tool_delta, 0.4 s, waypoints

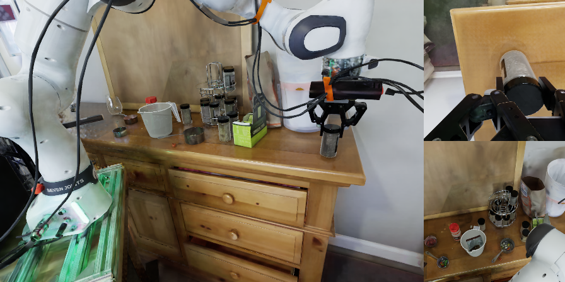R 312 292 569, 6 99 12, -89 -1 46, 44. Camera 373, -5 44 89, 99 11 0

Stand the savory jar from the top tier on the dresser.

R496494506500495500460
